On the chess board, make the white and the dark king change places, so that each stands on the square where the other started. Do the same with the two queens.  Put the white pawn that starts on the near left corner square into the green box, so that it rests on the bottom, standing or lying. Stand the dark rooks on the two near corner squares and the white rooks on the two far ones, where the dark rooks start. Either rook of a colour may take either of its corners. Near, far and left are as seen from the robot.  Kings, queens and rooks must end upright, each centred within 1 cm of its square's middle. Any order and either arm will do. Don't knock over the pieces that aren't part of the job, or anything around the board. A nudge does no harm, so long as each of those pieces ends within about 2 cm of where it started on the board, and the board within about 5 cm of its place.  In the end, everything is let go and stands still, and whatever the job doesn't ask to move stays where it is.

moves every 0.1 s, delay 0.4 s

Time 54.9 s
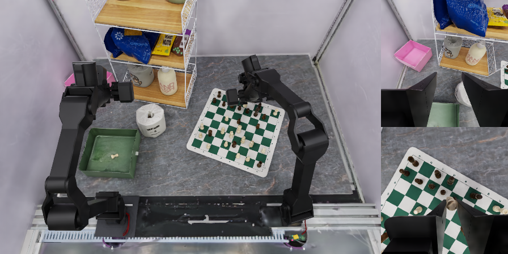C560 R551714411497594534600500509014 L427665390499564576600500502039

hold
hold
hold
R500505500
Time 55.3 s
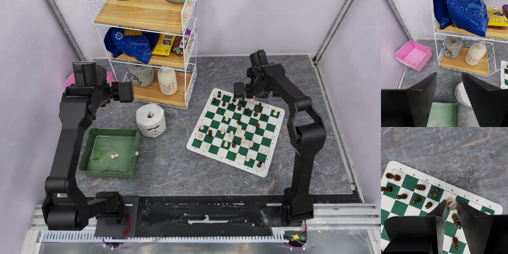C560 R557716416500594534600500501014 L427665390499564576600500502039

R500512500
R500516499
R501516500
R500514500
R500510500
R500507500
R501506500
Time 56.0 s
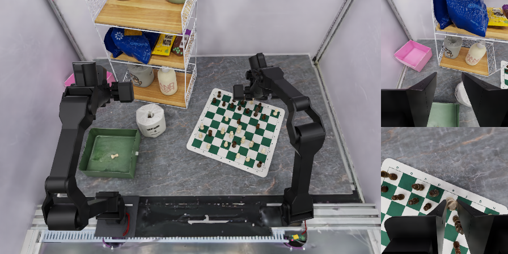C560 R557720416500594534600500501014 L427665390499564576600500502039

R500506499
R500504500
R500503499500500500514
R500501500500500500514
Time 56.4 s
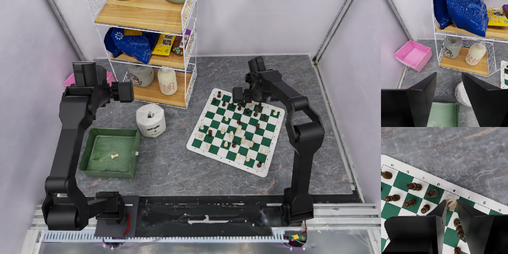C560 R557724417500594534600500501014 L427665390499564576600500502039

R500500500500500500509
hold
hold
hold
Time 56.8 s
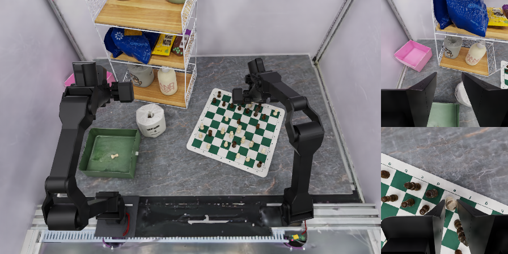C560 R557725416500594534600500501024 L427665390499564576600500502039

hold
R500497500
R500492501
R500488500
R501486499
R500484500
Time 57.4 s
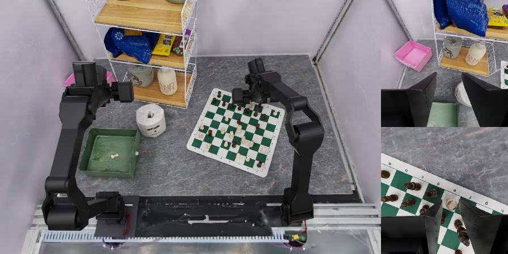C560 R557725416500594534600500501026 L427665390499564576600500502039

R500484500
R500485500
R500491499
R500497500
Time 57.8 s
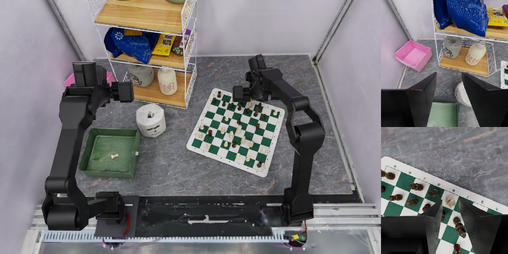C560 R557720416500594534600500501026 L427665390499564576600500502039

hold
hold
hold
hold
